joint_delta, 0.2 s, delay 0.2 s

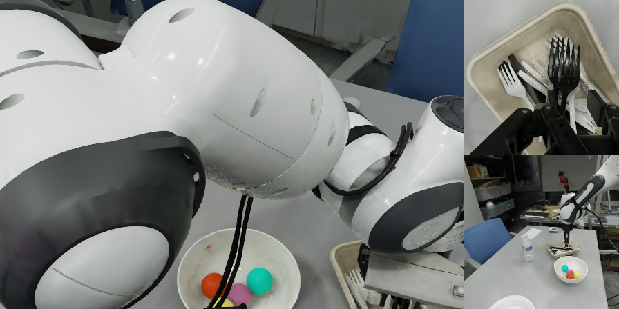R joints -25 39 3 -100 -3 139 -41, 616 -251 78, 0 0 -100, -36 93 0, 39. Camera 105 -353 835, 56 43 -71, 61 -79 0

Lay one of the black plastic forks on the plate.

R501513498494500520502499
